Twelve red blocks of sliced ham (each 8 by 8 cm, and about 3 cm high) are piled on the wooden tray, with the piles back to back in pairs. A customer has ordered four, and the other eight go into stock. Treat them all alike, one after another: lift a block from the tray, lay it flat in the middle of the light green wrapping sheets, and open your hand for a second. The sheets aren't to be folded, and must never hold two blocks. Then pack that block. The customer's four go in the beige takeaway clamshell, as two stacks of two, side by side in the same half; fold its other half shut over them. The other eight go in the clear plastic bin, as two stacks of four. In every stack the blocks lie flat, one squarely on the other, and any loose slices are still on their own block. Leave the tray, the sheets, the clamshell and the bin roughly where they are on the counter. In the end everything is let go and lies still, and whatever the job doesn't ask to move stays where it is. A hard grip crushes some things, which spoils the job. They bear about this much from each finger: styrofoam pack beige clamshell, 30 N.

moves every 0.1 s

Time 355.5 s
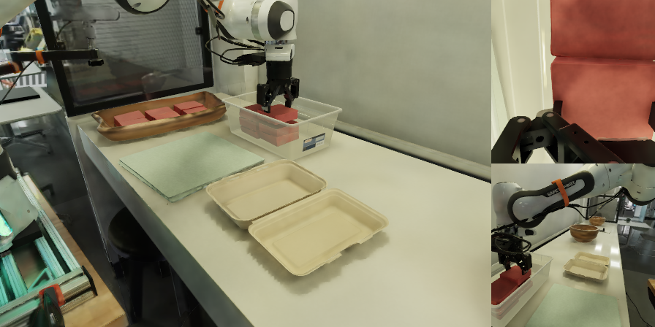C527 R522589490496600500581503559078e456486398

R505507501500499496490
R504506501500499496490
R502505501
R500502501
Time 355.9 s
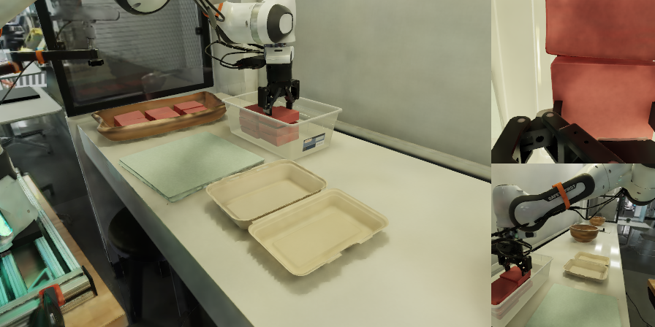C527 R523590490499600500580501561078e456486399

hold
hold
hold
hold
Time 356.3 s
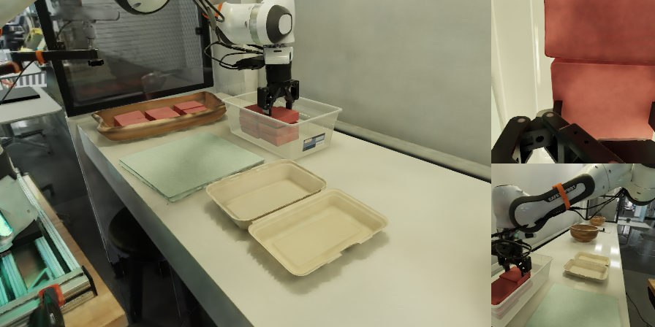C527 R523591491500600500580500560078e456486399

hold
hold
hold
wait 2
R500498499500500500514
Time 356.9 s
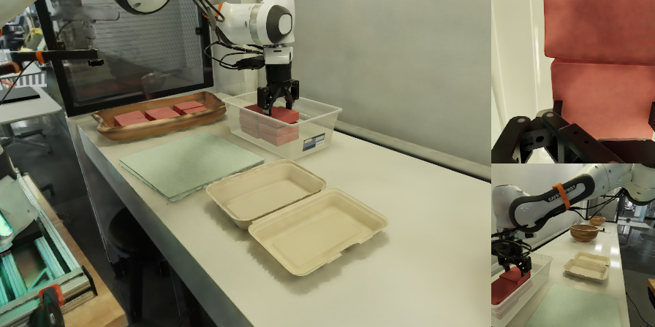C527 R523591491500600500580500560078e455486399

R500498499500500500510
R500498499500500500510
R500499499500500500505
R499501499
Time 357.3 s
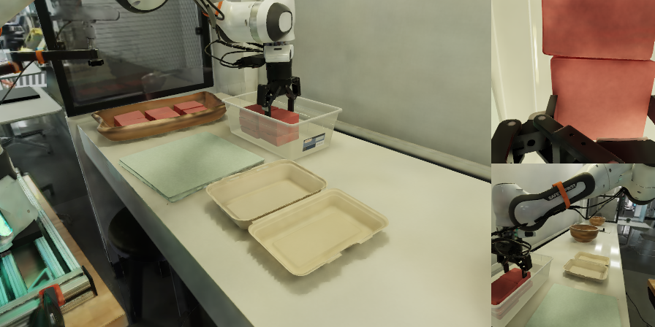C527 R523589491501600500580499560088e455485399

R498503499
R496493498
R496482497
R497468498
R498456498
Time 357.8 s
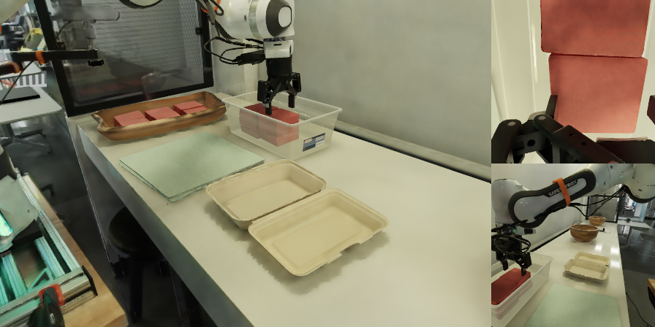C527 R524587491502600500580498560088e455484398

R494450498501501504500
R490448498502501505500
R481453501503501507500
R473459504505500507500
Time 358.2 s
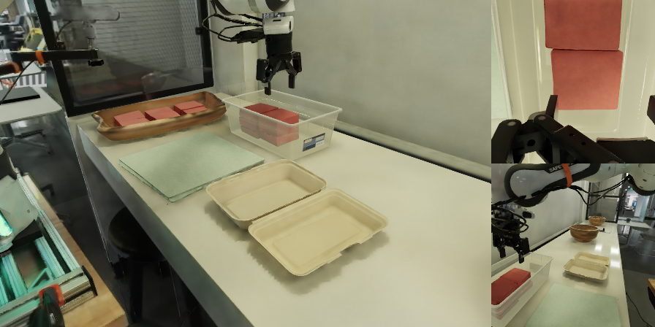C527 R523570493502600503581497558088e452477396

R462472508507500509500
R454484510508501509500
R450496513509501510500
R450503515511502510500
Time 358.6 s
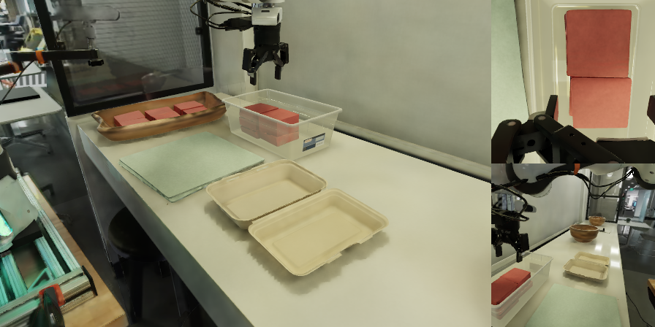C527 R512565497494599509581499558088e451472393

R451506516512502509500
R452507516512503509500
R452506517512503509500
R453504517512503509500
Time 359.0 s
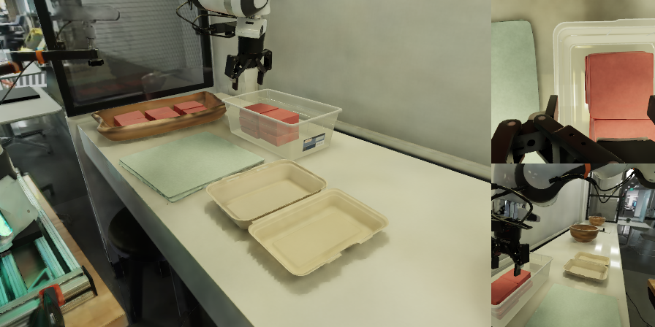C527 R498570502487597519583500556088e452470388

R454503518513503509500
R454502519513503509500
R455501519513503509500
R455501521512503508500
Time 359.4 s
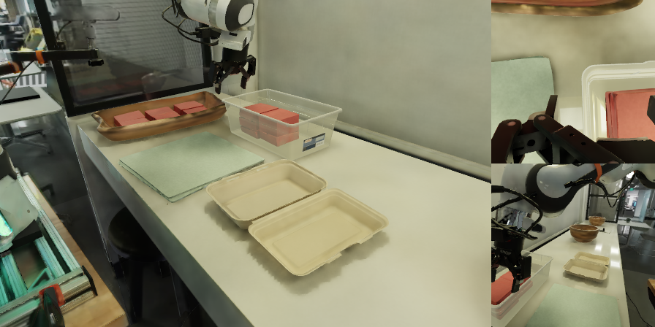C527 R486572507482594528583500555088e452470385

R456501522511503508500
R457501524511503507500
R457501525509503506500
R457502526507502505500
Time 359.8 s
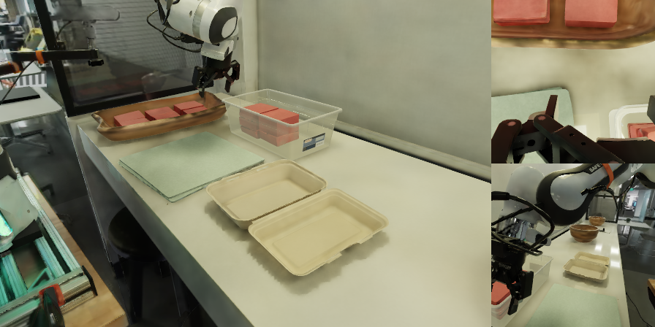C527 R472575511478591535584500554088e452470385

R458502526506502505500
R458502529505501503500
R459503529504501502500
R461504529503501501500
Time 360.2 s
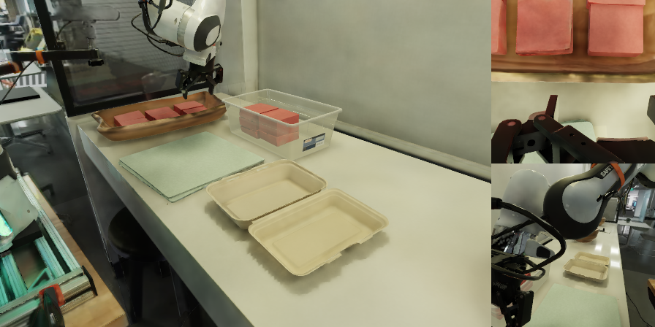C527 R456578517475589538585502553088e451470389

R463506528503502500500
R464506528
R465506526
R465507526
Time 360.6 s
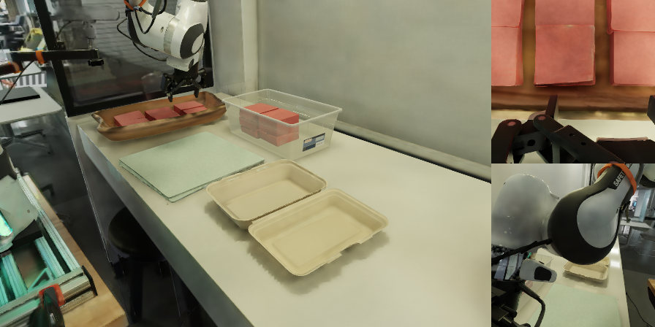C527 R443582523474588539585502553088e449470396

R466508526
R467508525
R472512523
R478513520
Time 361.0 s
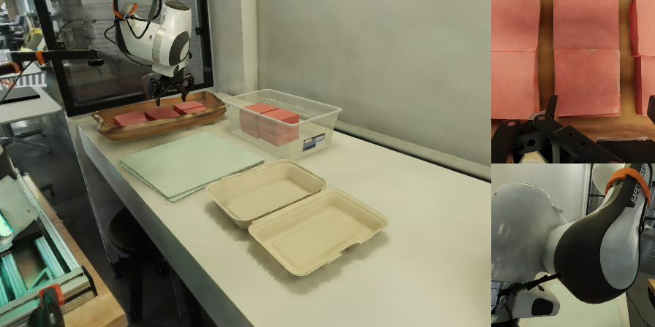C527 R432586528474588539585502553088e447471402

R485513517
R494508514
R498507513
R500508513
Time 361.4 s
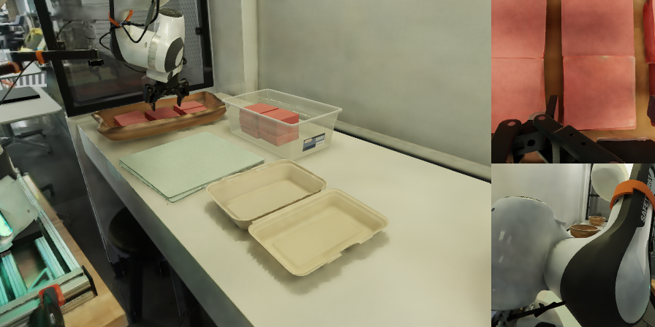C527 R427590529475589538585501553088e445472407

R500509514
R499509514
R498508515
R499508516
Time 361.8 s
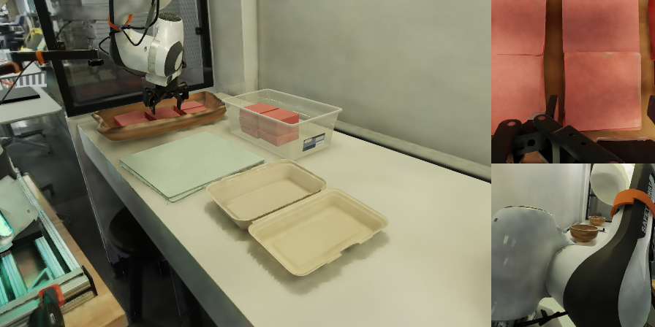C527 R427593529476589538585501552088e444473409

R500508516
R500509516
R501506517
R501504517
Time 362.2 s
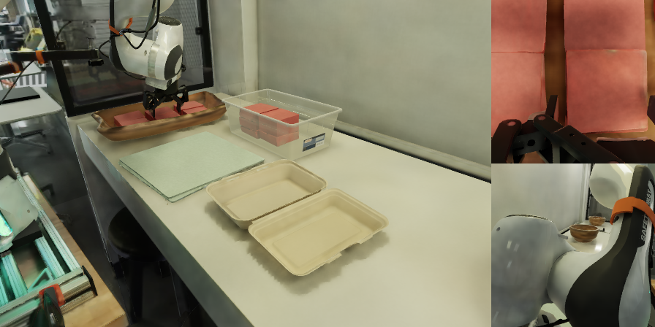C527 R426596529476589538585501552088e444474410

R501501517
R502500517
R502500517
R502500517
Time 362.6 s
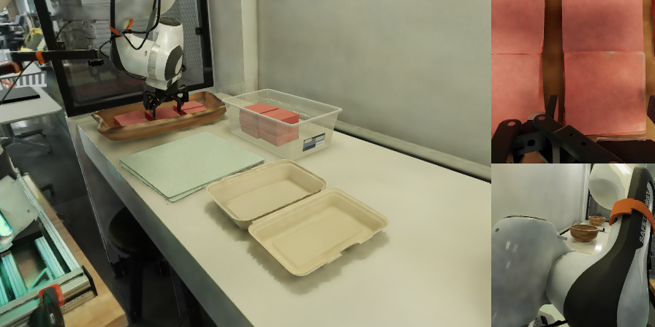C527 R426596530476589539585501552088e444474410

R501501514
R500501510
R500501505
hold
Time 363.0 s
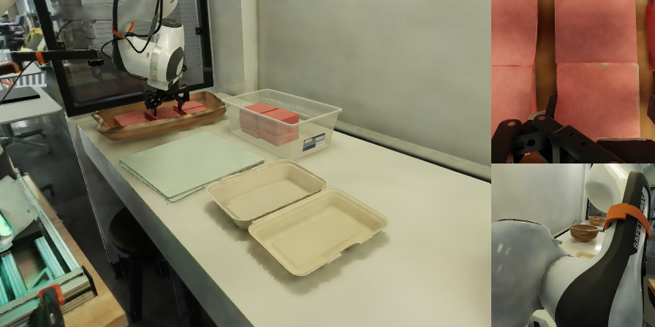C527 R426596533475588540585500552088e445477412

hold
R501499498
R500498498
R500499498
R500499498
R500499498
R500499498
R500499498
R500499498
R501502498
R501506498499501500500
R501509498
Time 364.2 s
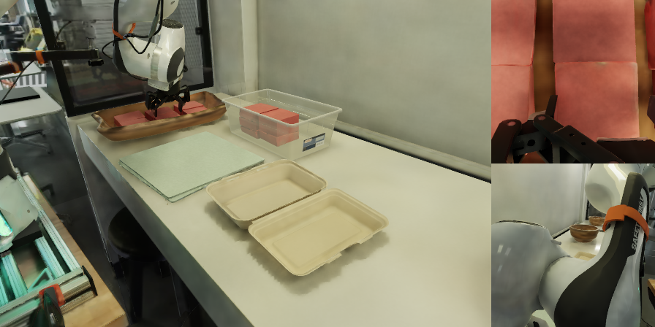C527 R427597533476588540586500552088e445477412

R500512499
R498510501
R497510502
R496511502
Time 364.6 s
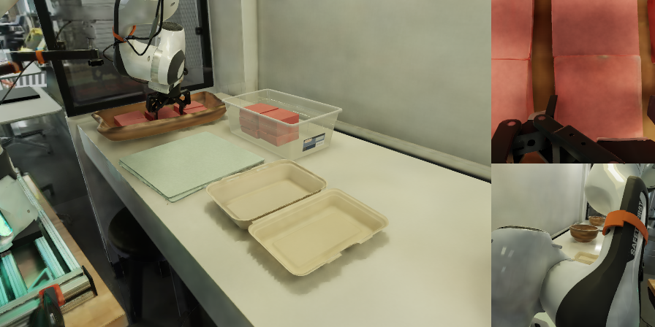C527 R427599532476589540586500551088e445477412

R496511502
R496511502
R496511503
R497509503
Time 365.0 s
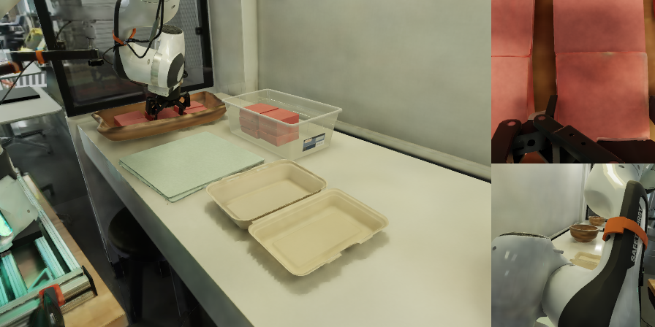C527 R427601532476589540586500551088e445478413

R497507503
R498505504
R498504504
R498504504
R498504504
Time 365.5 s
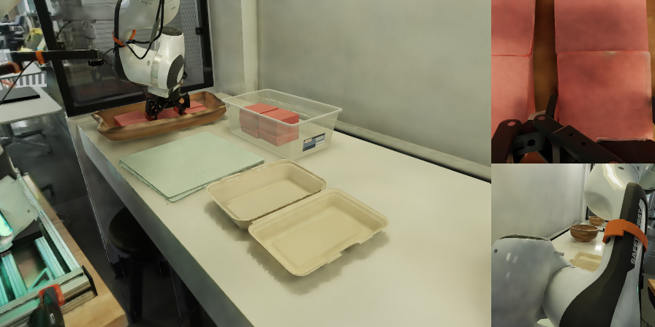C527 R426602532476589540586500551088e445479414

R498504504
R499503504
R500502503
hold
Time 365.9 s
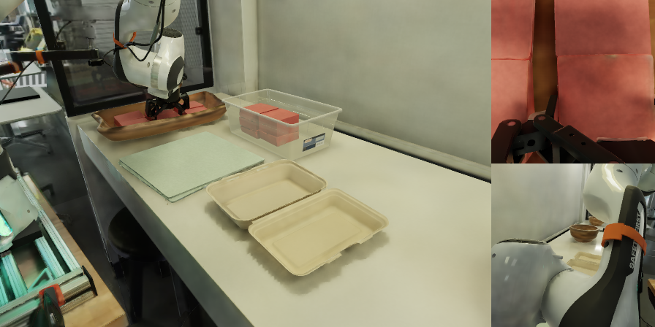C527 R426603533476588540586500551088e445480414

hold
hold
hold
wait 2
R500500499500500500460
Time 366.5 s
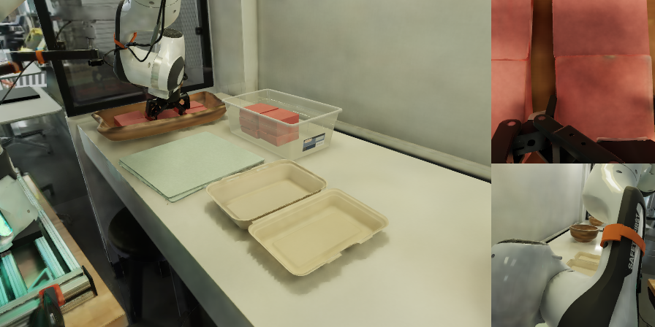C527 R426603533476588540586500551087e445480414

R500500499500500500460
R500500499500500500460
R500500499500500500460
R500500499500500500460
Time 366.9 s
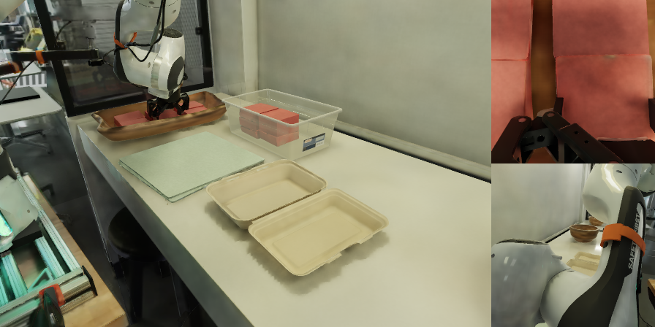C527 R426603533476588540586500551077e445480414

R500500499500500500460
R500489499
R500478499
R500464498
R501450497
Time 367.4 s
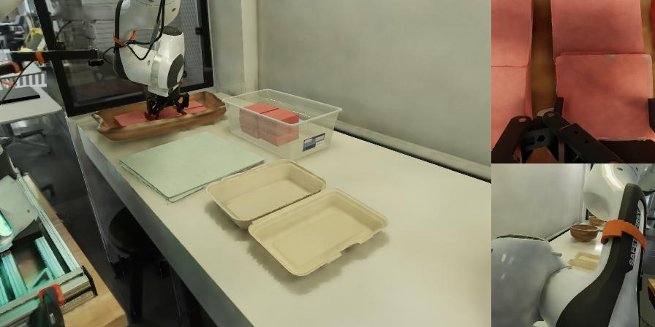C527 R426599535476588542586499551077e445479413

R503443488
R504442479
R507451465497499500490
R509461454496498500490
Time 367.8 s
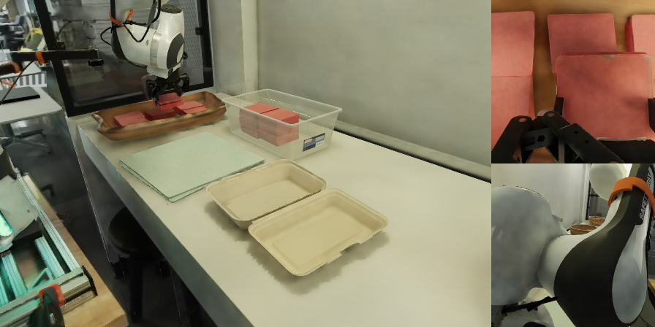C527 R429585534476587543586498550077e445472406

R511477444496497500490
R513488439497496500490
R512495439497496500490
R512499440498496501490
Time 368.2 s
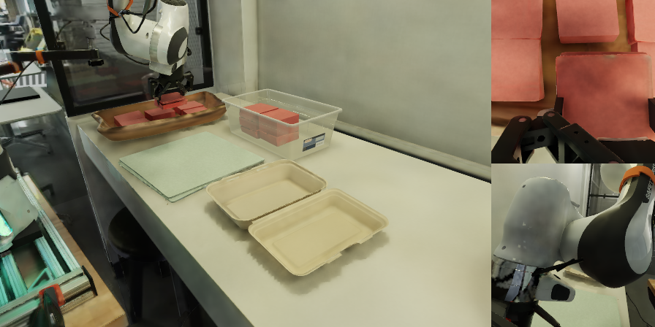C527 R435583520476588541586499551077e447467395

R511499442498496500490
R511499445499496500490
R511498446499496500490
R511498447500496500490
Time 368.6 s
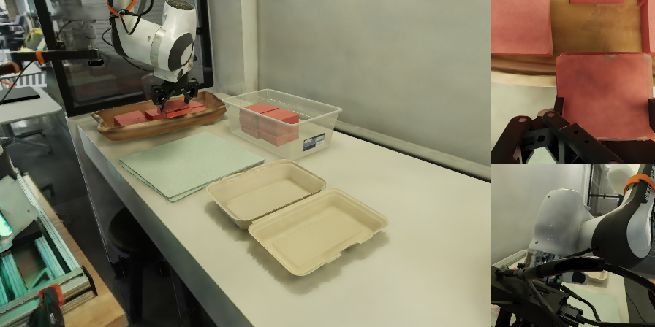C527 R439585507475588540585501552077e449465385

R511498448500495499490
R511499448500495499490
R511499447500495499490
R511499448499495499490
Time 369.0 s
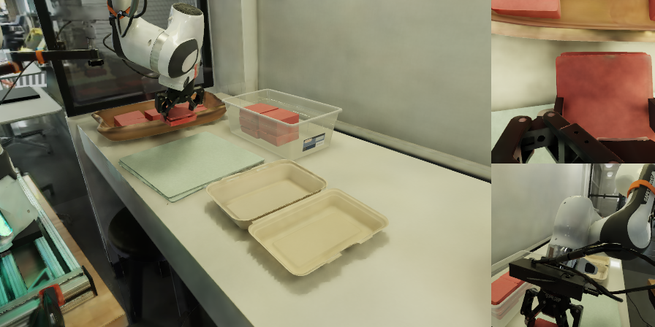C527 R445587494474588540584501554077e450465374

R511499448499495499490
R512500448499495499490
R511500448499495499490
R511502449499495499490
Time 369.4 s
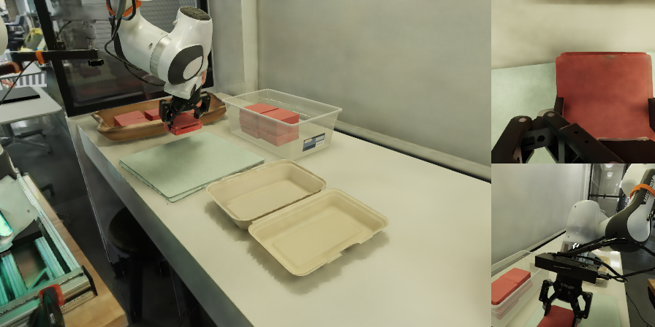C527 R451589479473588540584501555077e449465362

R510503449500494499490
R509504451500494499490
R507508458500494500490
R504510466500495500490
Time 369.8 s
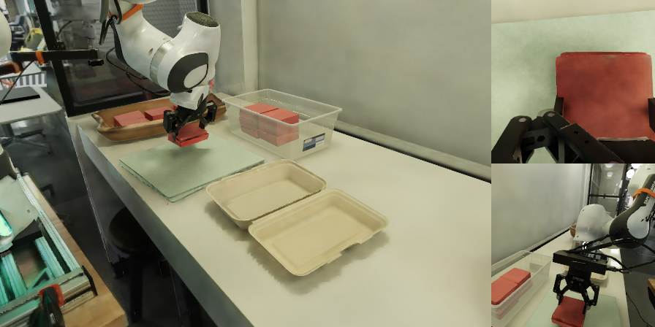C527 R456592466474589538583500556077e448465353

R501512474501495500490
R497508483501496501490
R495509489501496501490
R495509492502496501490
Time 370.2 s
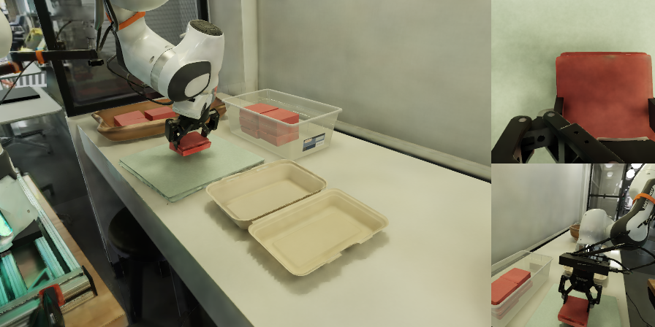C527 R458596460473589537582501557077e448466350

R496509493502496500490
R497509495502497500490e503505498
R497507498502497500490
R498507501502497500490
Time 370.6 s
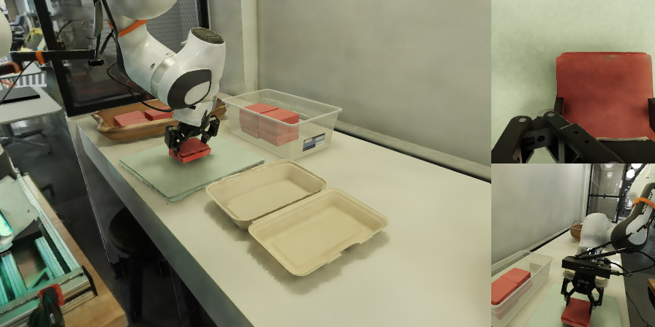C527 R458599457472589537582502557077e449468349

R498507502502497499490
R499507503502497499490
R499505503502497499490
R500502504502497499490
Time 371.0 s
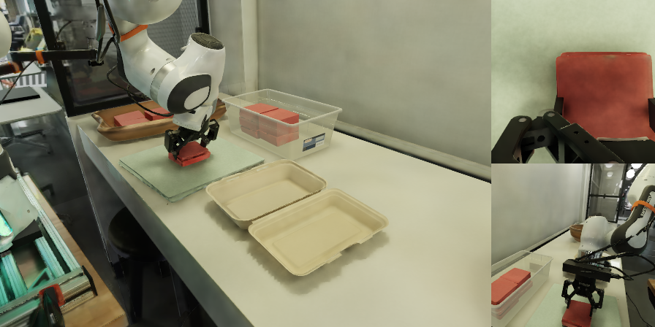C527 R457602457472589536582502558077e450468351

R500500504503498499490
R500498504503498499490
R500498503502497499490
R499498503502497499490
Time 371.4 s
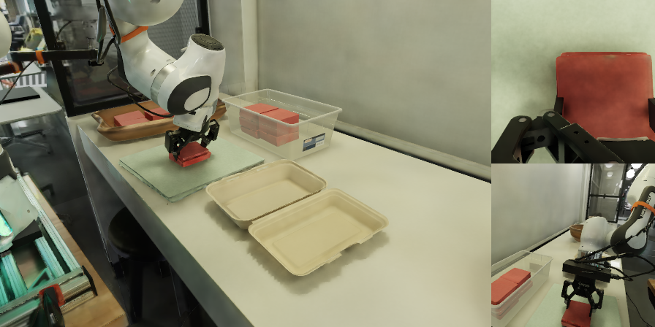C527 R457602457472589537581501558077e450469351

R499498503
R499498503
R499498502
R500498501
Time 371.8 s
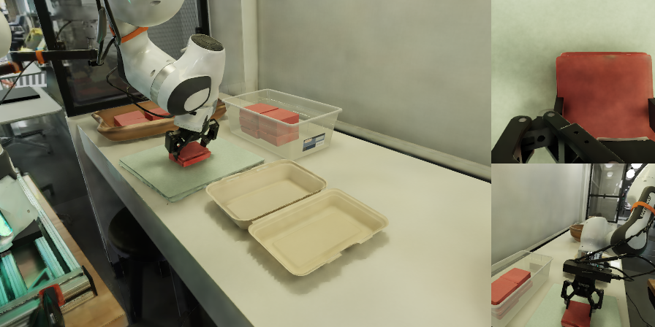C527 R457602458472588538580500560077e450469351

hold
hold
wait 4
R500500499500501501514
R499499499500501501512
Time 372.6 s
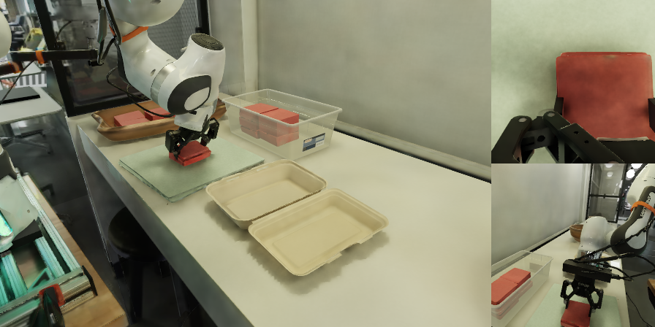C527 R457602458473588538580499560080e450469351

R499499499500501501512
R499499499500501501505
R499501498496501499500
R498503498493500496500
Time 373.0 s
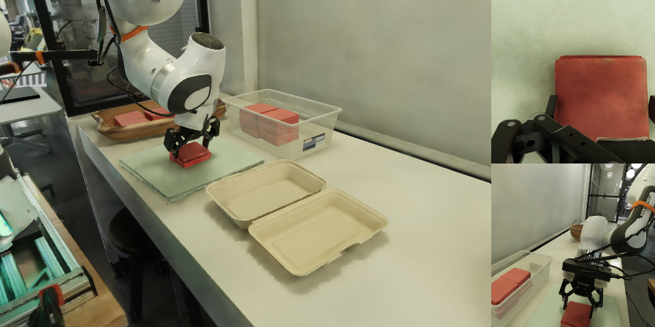C527 R458601458473588538580499559089e450468352

R498504497487500492500
R500504496482500488500
R503504494478500484500
R508502493477499481500
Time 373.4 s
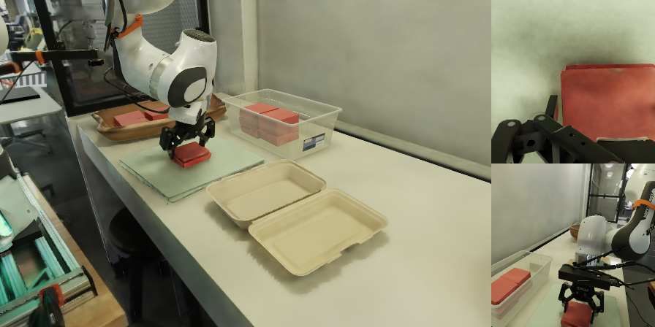C527 R455604459477594527580503559089e448463362

R512500492477499479500
R513499491477499479500
R514498490480500481500
R514497490483500484500
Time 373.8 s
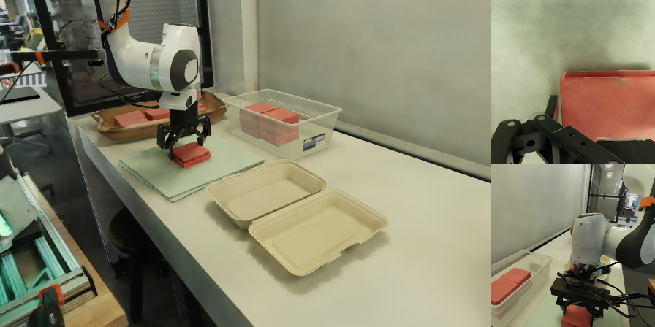C527 R455605459491599509580502560089e441455379

R513497490488500488500
R513497491492500491500
R512498491495500494500
R511498492496500495500
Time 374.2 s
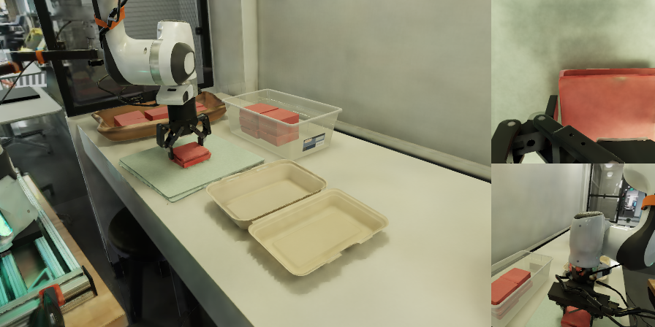C527 R456605458496600503581502559089e438452384

R510498493497499495500
R509498494497499495500
R507498496497499496460
R504498498498500497460
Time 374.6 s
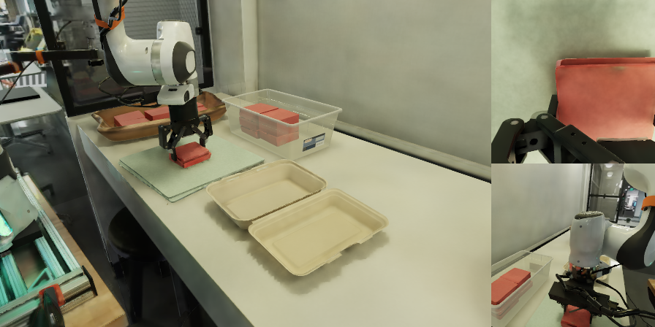C527 R457605457498600501580501559086e438452384

R502498500499500498460
R500500499499500499460
R500500499500500500460
R500500499500500500460
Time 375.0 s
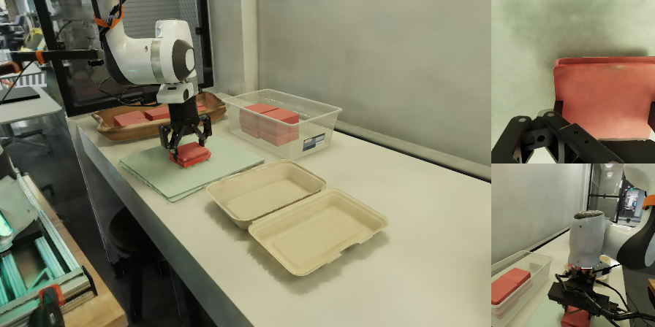C527 R458604457500600500580500559077e437451385

R500489499
R500477499
R499463499
R498452499
R497447497
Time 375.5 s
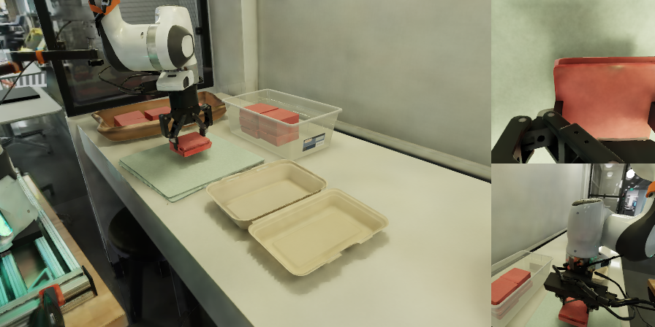C527 R459597459500600500581500558077e433448383

R498446495
R502449498
R507453502
R515462511
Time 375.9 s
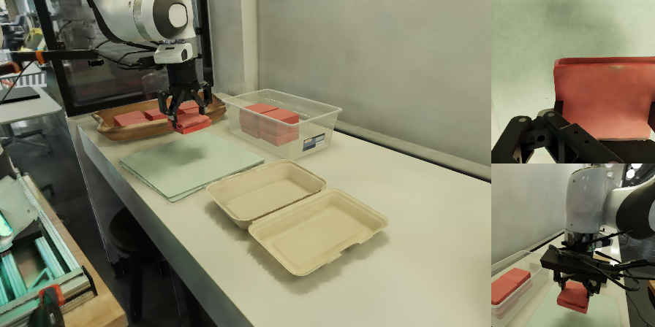C527 R460582460501600500581499558077e421439380

R522468520
R528477530501498502490
R531484537502498504490
R532492543503498505490
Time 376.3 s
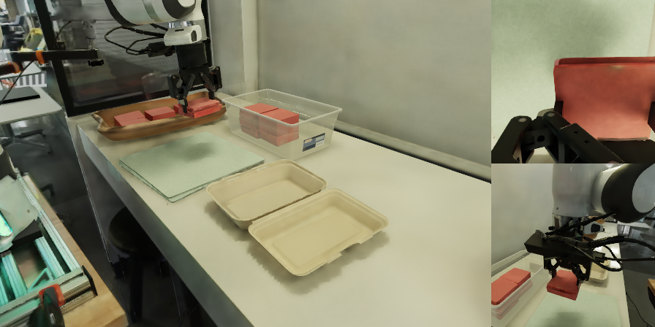C527 R469573466505600497581498558077e421439381

R533499545503498505490
R534504545503499506490
R535506545503500506490
R536506546503500505490
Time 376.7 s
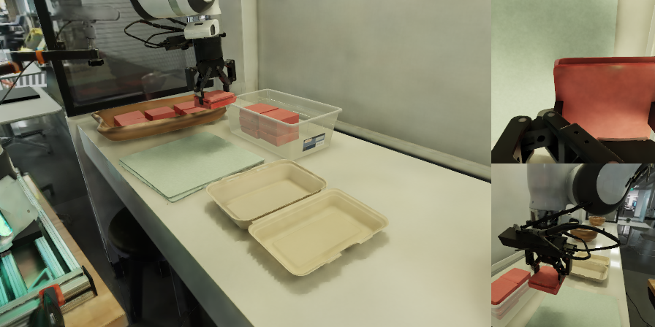C527 R478571476504600498580498560077e430446385

R536505546502500505490
R536505546502500505490
R537505546502500504490
R537505545502500504490
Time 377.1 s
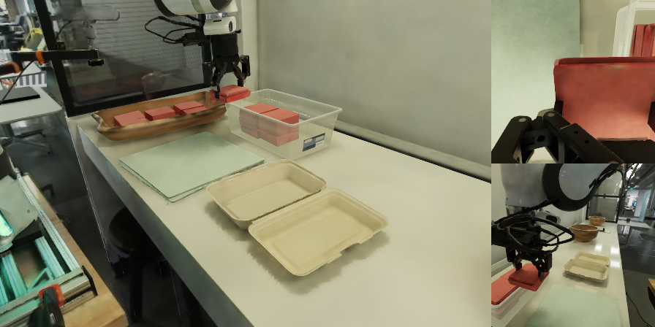C527 R488570487503600499580498560077e438454390

R538506544502500504490
R537506542502500504490
R535507539501499504490
R530508532501499504490
